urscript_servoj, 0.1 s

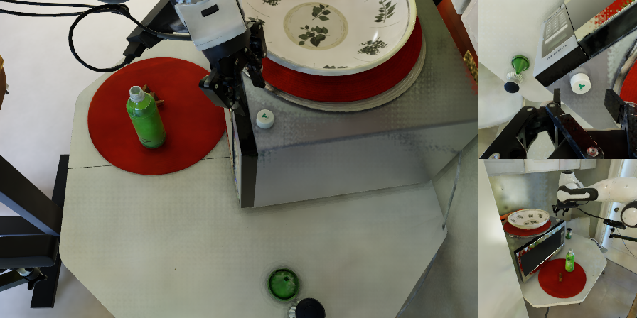R joints -11 39 2 -59 -9 118 26, 813 -161 373, 30 -16 -94, 55 84 3, 57. Camera 778 -551 917, 2 45 -89, 100 -5 0
servoj([-0.1834, 0.6814, 0.0294, -1.0311, -0.1625, 2.0557, 0.4588])
rq_move(91)

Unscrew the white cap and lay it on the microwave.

servoj([-0.1934, 0.5624, 0.0320, -1.1578, -0.1586, 2.0627, 0.4530])
rq_move(53)
